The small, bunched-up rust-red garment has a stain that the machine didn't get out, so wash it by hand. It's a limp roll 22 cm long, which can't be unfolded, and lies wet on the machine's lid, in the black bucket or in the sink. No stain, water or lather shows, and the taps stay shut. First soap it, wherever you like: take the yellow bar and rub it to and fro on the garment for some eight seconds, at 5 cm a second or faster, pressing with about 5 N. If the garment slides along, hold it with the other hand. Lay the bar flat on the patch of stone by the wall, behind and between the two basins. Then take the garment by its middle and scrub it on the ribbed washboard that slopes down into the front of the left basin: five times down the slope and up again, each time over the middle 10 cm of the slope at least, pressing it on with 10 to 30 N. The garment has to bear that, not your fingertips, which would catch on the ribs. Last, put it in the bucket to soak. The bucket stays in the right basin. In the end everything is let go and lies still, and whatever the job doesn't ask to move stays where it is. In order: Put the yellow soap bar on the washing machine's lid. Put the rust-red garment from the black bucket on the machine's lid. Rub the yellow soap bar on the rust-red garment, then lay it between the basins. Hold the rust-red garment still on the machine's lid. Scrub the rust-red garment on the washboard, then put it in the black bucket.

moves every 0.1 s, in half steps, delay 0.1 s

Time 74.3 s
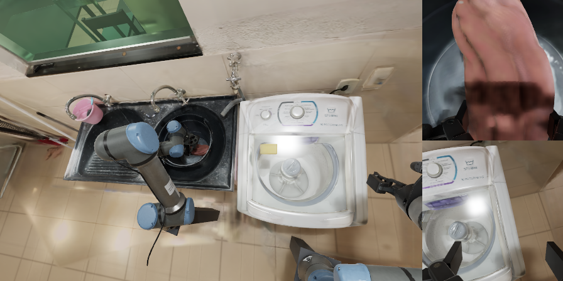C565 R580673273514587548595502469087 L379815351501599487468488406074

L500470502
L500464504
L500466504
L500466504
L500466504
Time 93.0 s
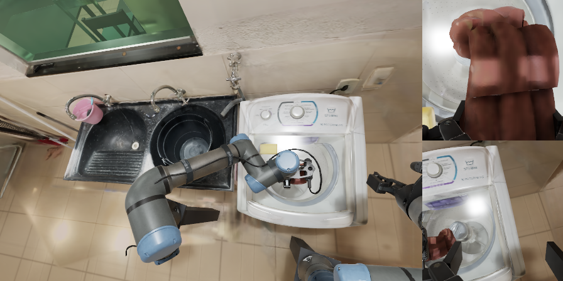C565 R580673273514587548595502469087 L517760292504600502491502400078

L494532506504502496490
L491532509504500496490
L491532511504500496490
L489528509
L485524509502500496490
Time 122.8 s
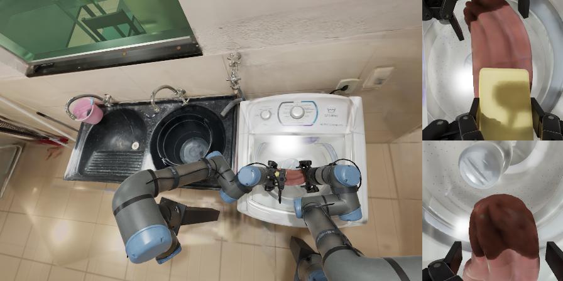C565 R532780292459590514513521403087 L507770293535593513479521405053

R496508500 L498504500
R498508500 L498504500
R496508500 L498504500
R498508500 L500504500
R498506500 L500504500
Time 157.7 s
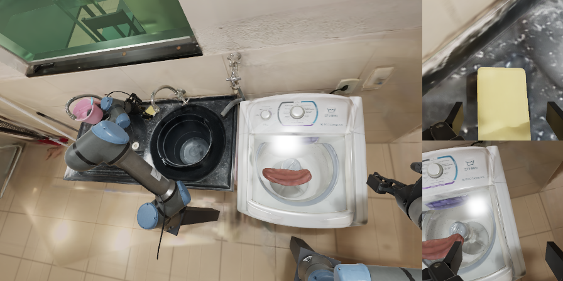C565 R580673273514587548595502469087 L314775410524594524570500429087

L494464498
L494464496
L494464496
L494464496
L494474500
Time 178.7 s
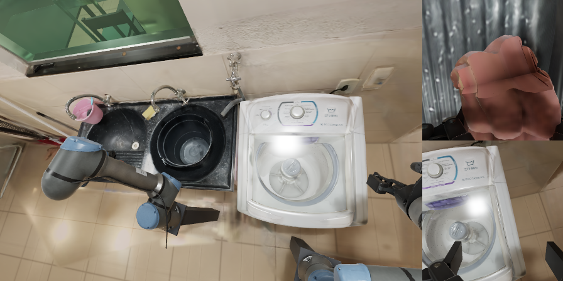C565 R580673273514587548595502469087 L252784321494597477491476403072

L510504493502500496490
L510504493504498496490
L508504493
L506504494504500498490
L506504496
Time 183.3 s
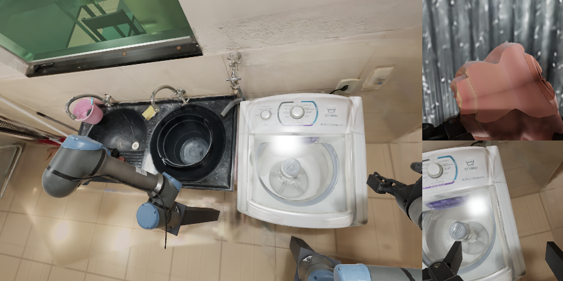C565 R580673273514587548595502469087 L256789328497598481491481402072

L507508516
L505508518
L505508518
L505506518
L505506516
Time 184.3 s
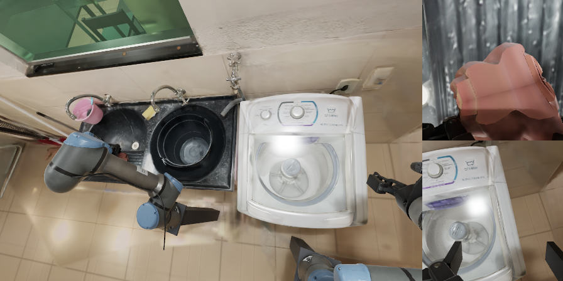C565 R580673273514587548595502469087 L256791335497598481491481402072

L507506518
L505506518
L505508516
L505508516
L505506518
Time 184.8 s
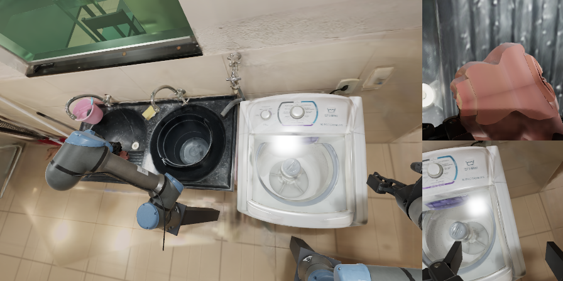C565 R580673273514587548595502469087 L257792338497598481491481402072

L505506518
L505506518
L505508516
L505508518
L505506518
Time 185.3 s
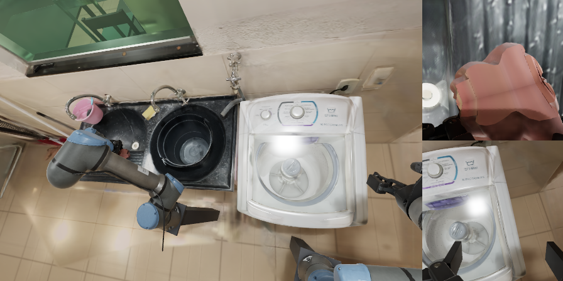C565 R580673273514587548595502469087 L257793342497598481491481402072

L507506518
L507506516
L505508516
L505508516
L504502500
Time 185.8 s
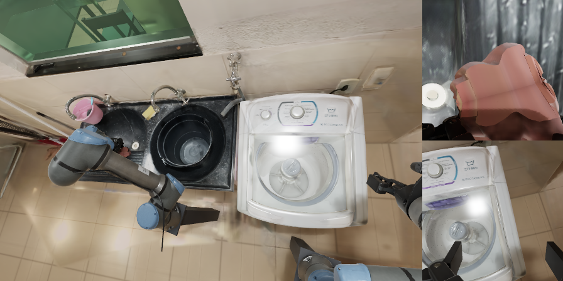C565 R580673273514587548595502469087 L257794346498598481491481402072

L503498482
L502494470
L498492466
L498492464
L498492464
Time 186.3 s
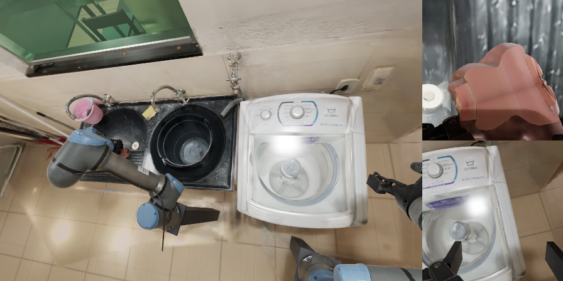C565 R580673273514587548595502469087 L257793342498598482491482402072

L500492464
L500492464
L498492464
L498492466
L498492466
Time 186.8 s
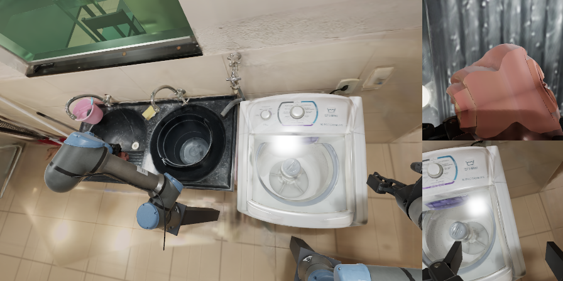C565 R580673273514587548595502469087 L257791334498598482491482402072

L498492466
L498492468
L498494472
L498494474
L498494476
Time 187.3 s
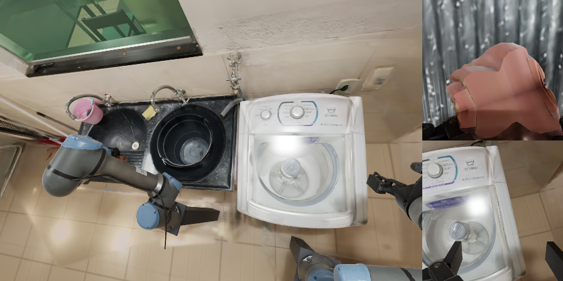C565 R580673273514587548595502469087 L256789328498598482491482402072

L501496480
L501496482
L501496484
L499496482
L499498484
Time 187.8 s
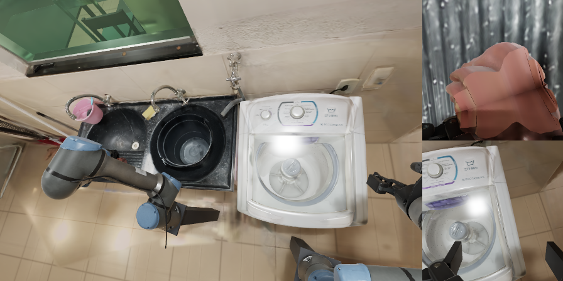C565 R580673273514587548595502469087 L256788324498598482491482402072

L499498486
L501498486
L501498486
L501498486
L501498488
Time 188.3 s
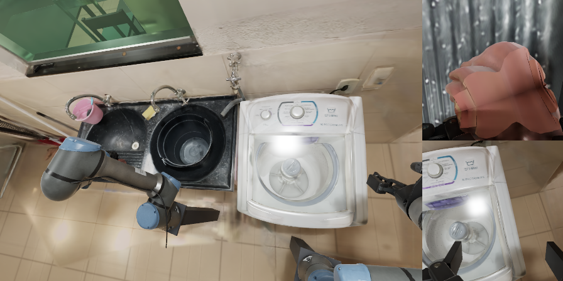C565 R580673273514587548595502469087 L255788322498598482491482402072

L501498490
L501498490
L501498492
L501498490
L501498492
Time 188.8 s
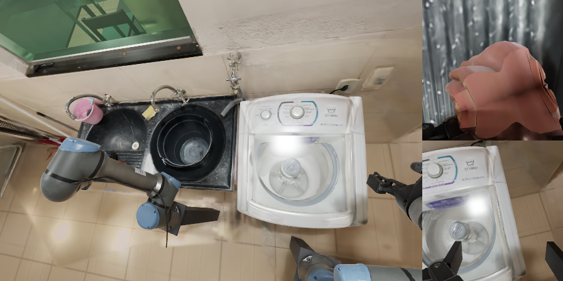C565 R580673273514587548595502469087 L255787320498598482491482402072

L499498492
L499498492
L499498490
L501498490
L501498492
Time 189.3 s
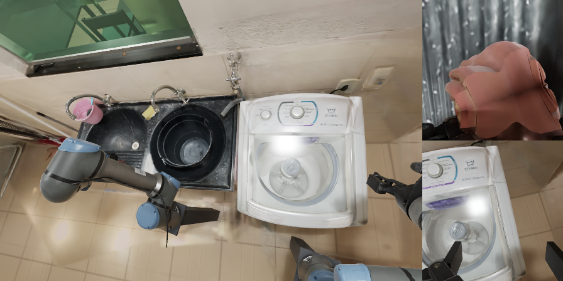C565 R580673273514587548595502469087 L255787319498598482491482402072

L501498492
L502498494
L502500494
hold
hold
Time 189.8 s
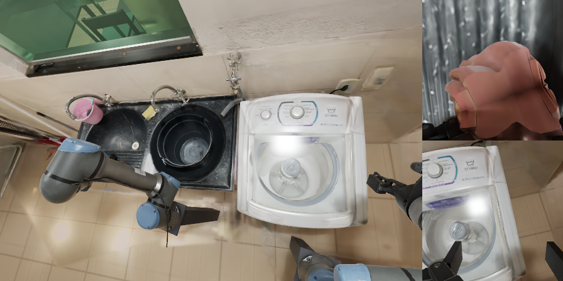C565 R580673273514587548595502469087 L255787318498598482491482402072

hold
hold
L500502498
L500502500
L500504500
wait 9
L500504506
L501504510
L501506516
L505508520
L505508520
L507508520
L505508520
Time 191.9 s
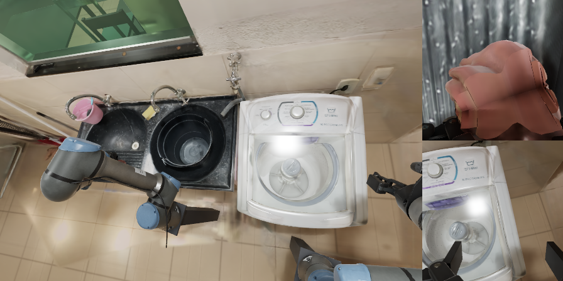C565 R580673273514587548595502469087 L255788321497598481492481402072

L507508520
L505510520
L507508520
L505510522
L507508522
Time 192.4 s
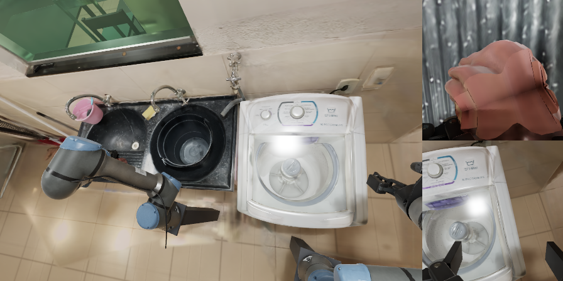C565 R580673273514587548595502469087 L255789324497598481492481402072

L505510522
L507508520
L507508520
L507508520
L507510520
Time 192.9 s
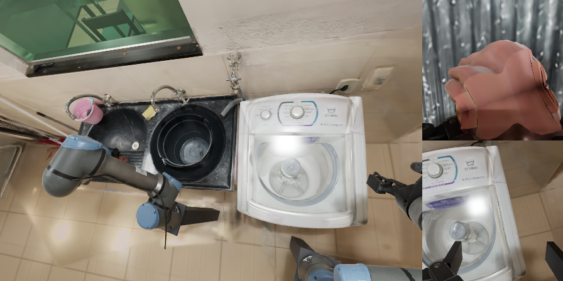C565 R580673273514587548595502469087 L256790328497598481491481402072

L505510520
L507508522
L507508522
L507508522
L505510520
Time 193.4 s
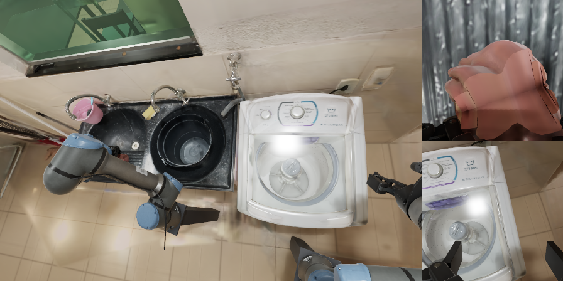C565 R580673273514587548595502469087 L256790332497598481491481402072

L507510520
L507508520
L507508520
L507508520
L507510520
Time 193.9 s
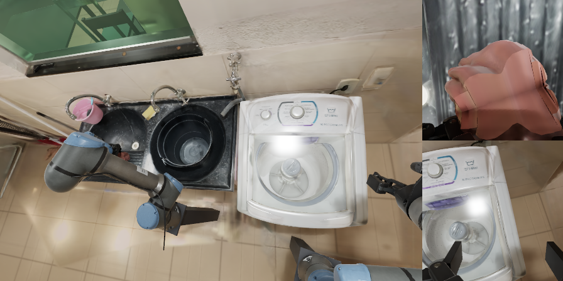C565 R580673273514587548595502469087 L256791335497598481491481402072

L507510522
L505510522
L507508522
L507508520
L507508520
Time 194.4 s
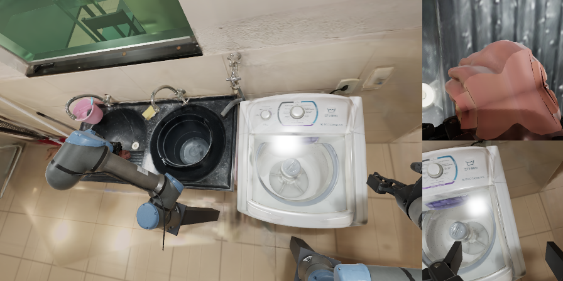C565 R580673273514587548595502469087 L256792339497598481491481402072

L507510520
L507508520
L507508520
L507508520
L505510520
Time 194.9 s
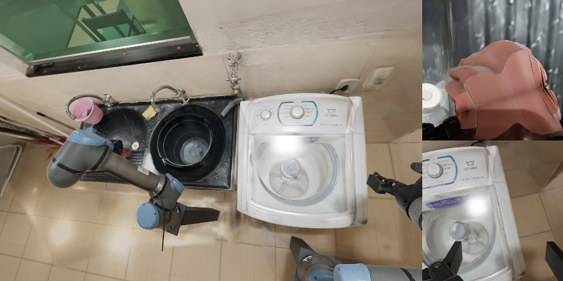C565 R580673273514587548595502469087 L257793342497598481491481402072

L505510520
L507510520
L507508522
L506504504
L505500486
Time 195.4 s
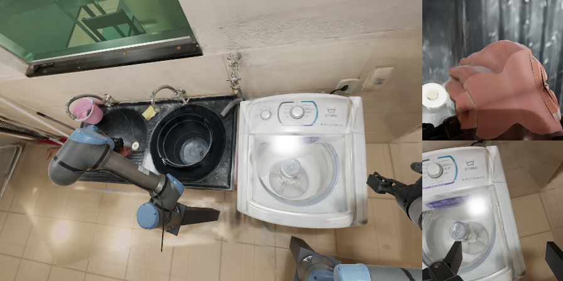C565 R580673273514587548595502469087 L257794346497598481491481402072

L502496470
L500496466
L500496464
L500496464
L500496462
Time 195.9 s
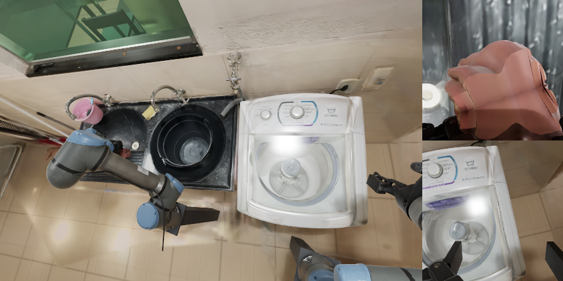C565 R580673273514587548595502469087 L257793341497598482491482402072

L500496462
L500496462
L500496462
L498496462
L498496462
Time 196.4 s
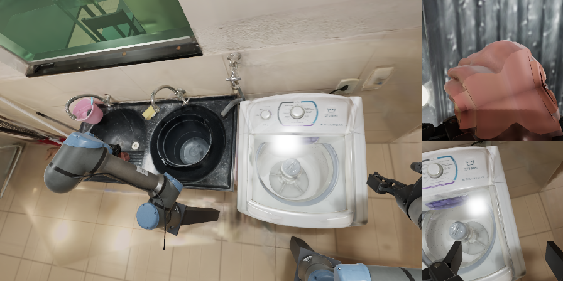C565 R580673273514587548595502469087 L256791334497598482491482402072

L498496466
L500498468
L500498472
L500498474
L501498478
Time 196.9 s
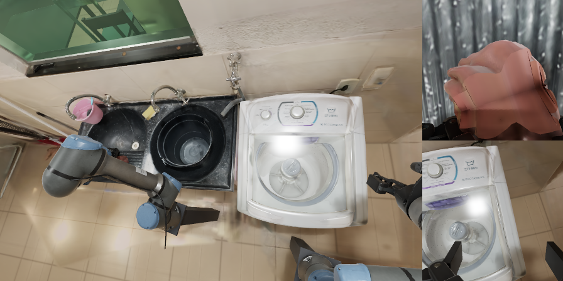C565 R580673273514587548595502469087 L256790327497598482491482402072

L501498480
L501500482
L501500482
L501500482
L501500482
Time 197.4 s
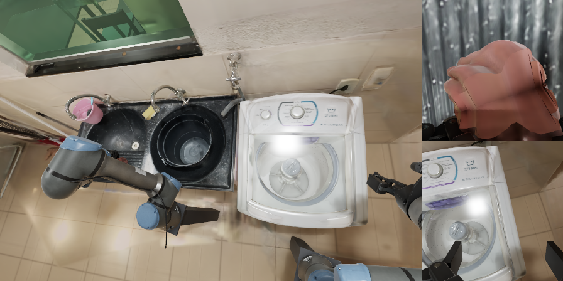C565 R580673273514587548595502469087 L256789324497598482491482402072

L501500484
L501500486
L501500486
L501500488
L501500488
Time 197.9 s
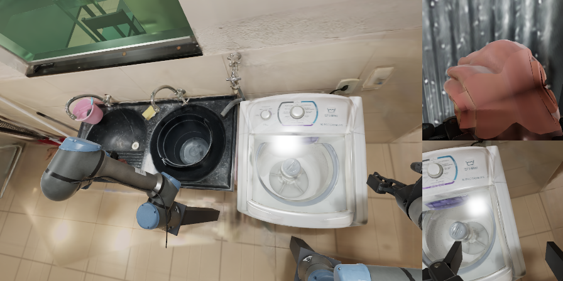C565 R580673273514587548595502469087 L255788322498598482491482402072

L501500490
L501500490
L501502490
L501502490
L501500490
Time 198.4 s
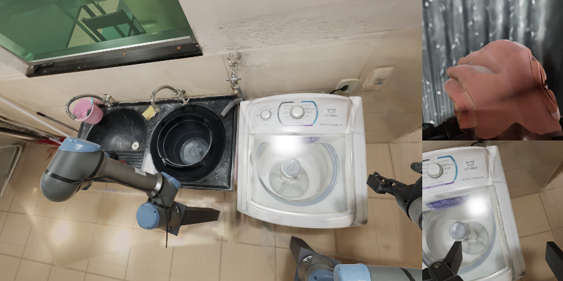C565 R580673273514587548595502469087 L255788320498598482491482402072

L501500490
L501500490
L501502490
L501500490
L501500490
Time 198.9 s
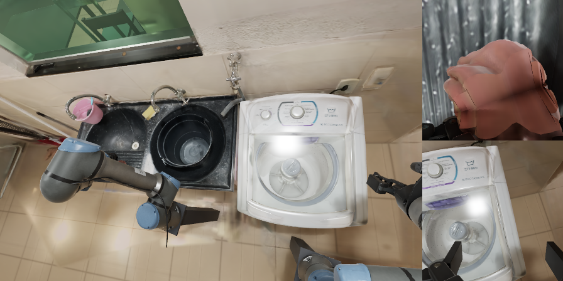C565 R580673273514587548595502469087 L255787319498598482491482402072

L501500492
L502502494
L502502496
L502502496
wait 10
L502504504
L503506510
L503508514
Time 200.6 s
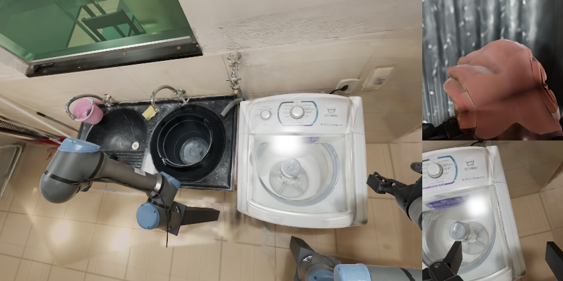C565 R580673273514587548595502469087 L255787318498598482491481402072

L503508518
L505508520
L507510522
L507510522
L507510520
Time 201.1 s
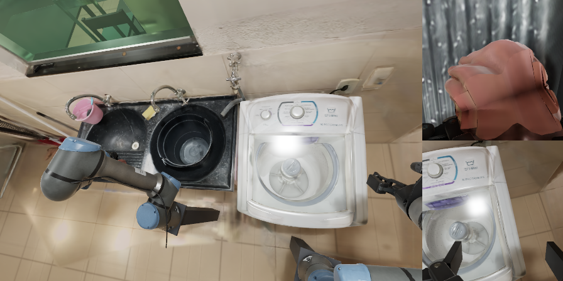C565 R580673273514587548595502469087 L255788322497598481492481402072

L507510520
L507510520
L507510522
L507510522
L507510522
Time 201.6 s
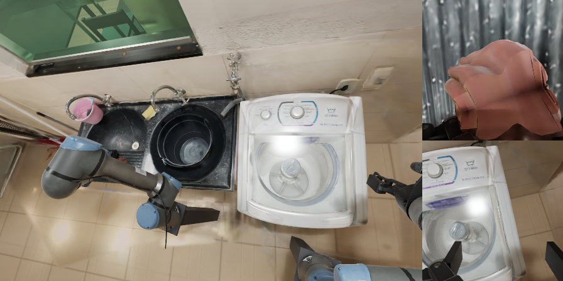C565 R580673273514587548595502469087 L255789325497598481492481402072

L507510520
L507510520
L507510520
L509510521
L509510521
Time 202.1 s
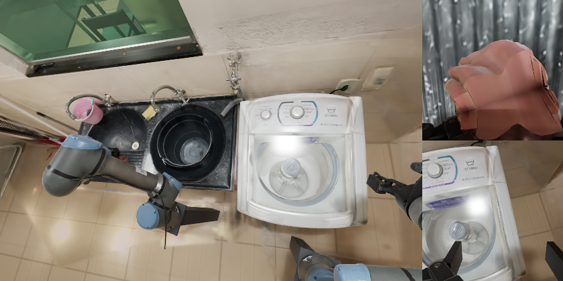C565 R580673273514587548595502469087 L255790329497598481492481402072

L509510521
L507510520
L507510520
L507510520
L507510522
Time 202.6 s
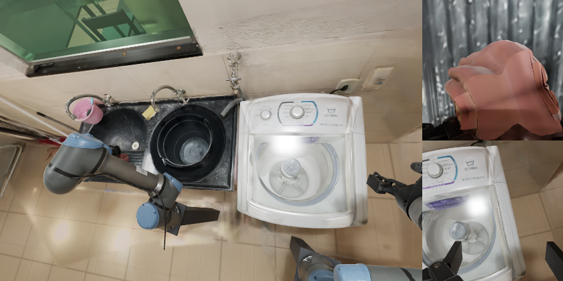C565 R580673273514587548595502469087 L256791332497598481492481402072

L507510522
L509510521
L509510519
L509510519
L507510520
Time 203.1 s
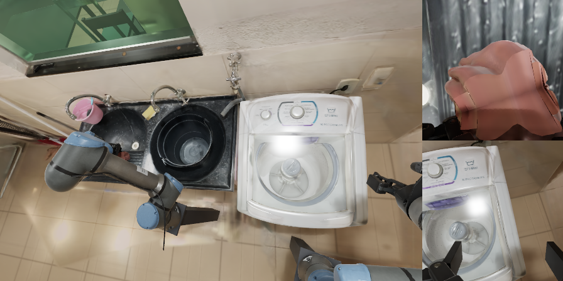C565 R580673273514587548595502469087 L256792336497598481492481402072

L507510520
L507510520
L507510520
L509510521
L509510521
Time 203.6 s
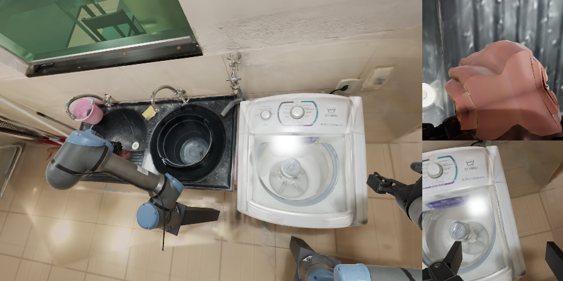C565 R580673273514587548595502469087 L256793339497598481492481402072

L509510521
L507510520
L507510520
L507510520
L507510520
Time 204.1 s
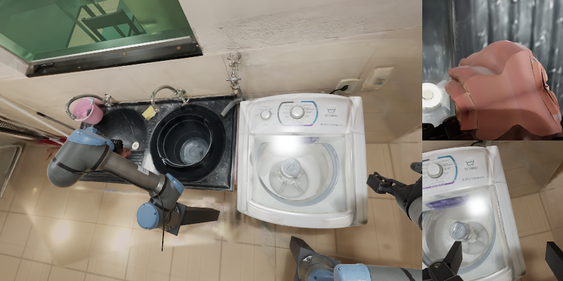C565 R580673273514587548595502469087 L257794343497598481492481402072

L507510520
L509510519
L506506504
L505502486
L504498472
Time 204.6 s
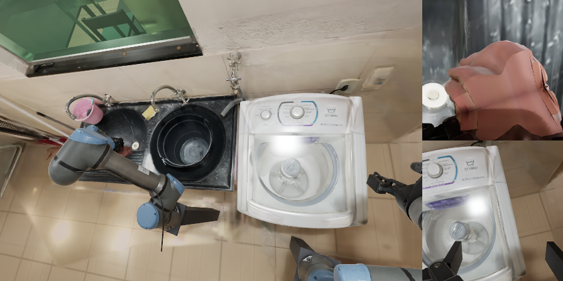C565 R580673273514587548595502469087 L257794346497598482491482402072

L502496464
L500496464
L500496462
L500496462
L500496462
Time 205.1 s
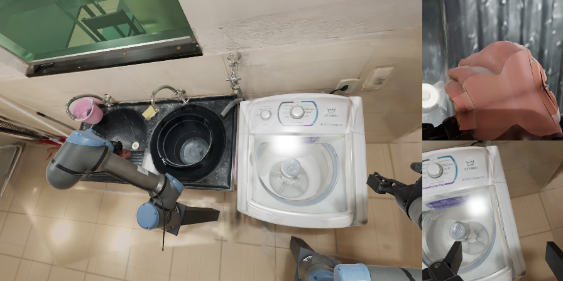C565 R580673273514587548595502469087 L257793339497598482491482402072

L500496462
L500496462
L500496462
L500496462
L500498464
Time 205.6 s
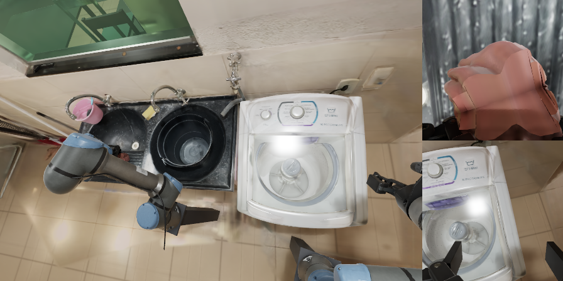C565 R580673273514587548595502469087 L256791332497598482491482402072

L500498468
L500498472
L500498474
L501500478
L501500478
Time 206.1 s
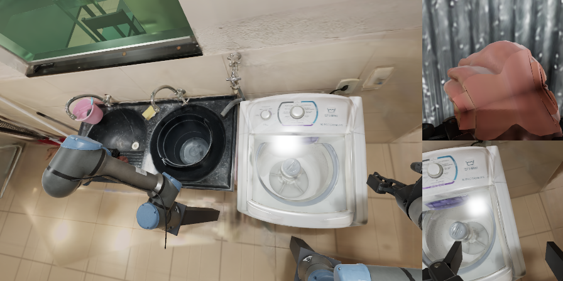C565 R580673273514587548595502469087 L256790327497598482491482402072

L501500480
L501500480
L501500482
L501500482
L501500484
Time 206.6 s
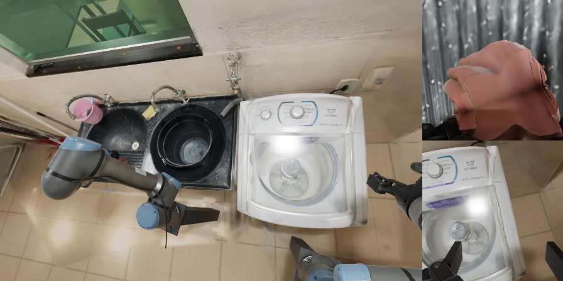C565 R580673273514587548595502469087 L256789324497598482491482402072

L501502484
L501502486
L501502486
L501502488
L501502488
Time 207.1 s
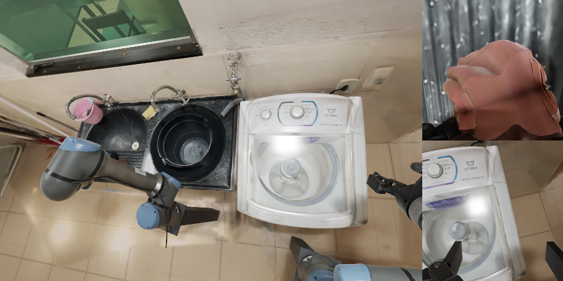C565 R580673273514587548595502469087 L255788322497598482491482402072

L501502488
L501500488
L501500488
L501502490
L501502490
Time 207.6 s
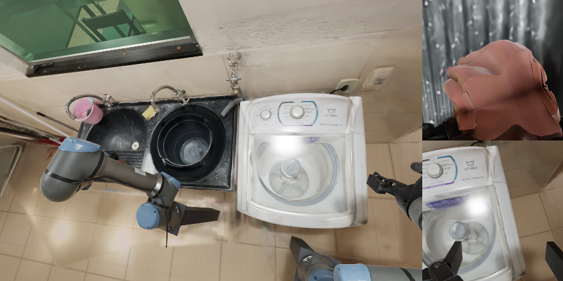C565 R580673273514587548595502469087 L255788320497598482491482402072

L501502490
L501500490
L501502490
L501502490
L501502490
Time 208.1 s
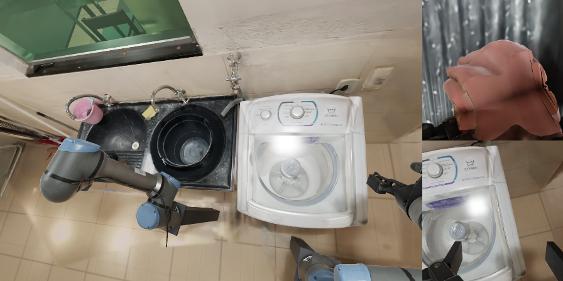C565 R580673273514587548595502469087 L255788319498598482491482402072

L501502492
L502502494
L504502496
L504502496
L504502496
L502502496
L502502496
L502502496
L502502498
L502502498
L502502498
L502502498
L502504502
L503506508
L505508514
L505508518
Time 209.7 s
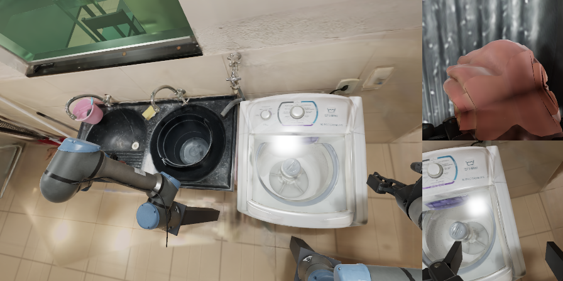C565 R580673273514587548595502469087 L255788319497598481491481402072

L505510520
L507510520
L507512522
L507512522
L505512522
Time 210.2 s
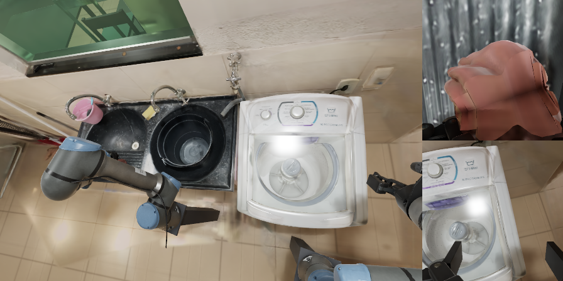C565 R580673273514587548595502469087 L255788322497598481492481402072

L507512520
L500500500
L500500500
L501488480500500500460
L497492486500500500460
